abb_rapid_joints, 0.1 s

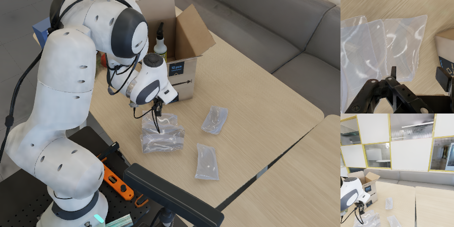R joints 15 32 6 -137 13 181 54, 495 184 119, 16 12 -98, 72 67 20, 68. Camera -40 -424 1098, 44 44 -78, 72 -70 1
MoveAbsJ [15.5,32.5,5.6,-137.1,13.2,181.0,53.6], vmax, fine, tool0;
g_MoveTo 67.9;

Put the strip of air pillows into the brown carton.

MoveAbsJ [8.5,41.3,10.2,-129.9,12.9,179.7,50.2], vmax, fine, tool0;
g_MoveTo 68.0;
